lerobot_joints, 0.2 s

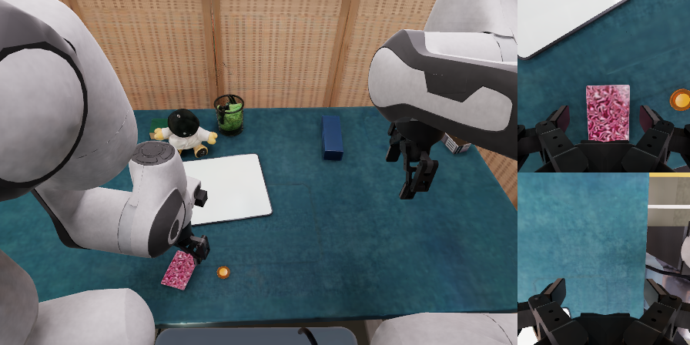R joints 1 -40 0 -155 0 113 44, 324 -246 286, -3 -1 -100, -100 -3 3, 85. L joints 17 -4 -35 -173 -10 170 -36, 292 177 39, 1 1 -100, -29 -96 -1, 78. Camera -111 13 769, 67 -1 -74, 1 -100 2
{"right_j1.pos": 0.8, "right_j2.pos": -40.0, "right_j3.pos": 0.2, "right_j4.pos": -154.8, "right_j5.pos": -0.3, "right_j6.pos": 113.1, "right_j7.pos": 44.3, "right_grip.pos": 100, "left_j1.pos": 17.4, "left_j2.pos": -3.6, "left_j3.pos": -34.9, "left_j4.pos": -173.2, "left_j5.pos": -9.8, "left_j6.pos": 170.4, "left_j7.pos": -36.3, "left_grip.pos": 92}

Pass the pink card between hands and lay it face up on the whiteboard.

{"right_j1.pos": 0.8, "right_j2.pos": -40.0, "right_j3.pos": 0.2, "right_j4.pos": -154.8, "right_j5.pos": -0.3, "right_j6.pos": 113.1, "right_j7.pos": 44.3, "right_grip.pos": 100, "left_j1.pos": 21.9, "left_j2.pos": 1.9, "left_j3.pos": -34.0, "left_j4.pos": -171.7, "left_j5.pos": 9.1, "left_j6.pos": 173.4, "left_j7.pos": -50.4, "left_grip.pos": 92}
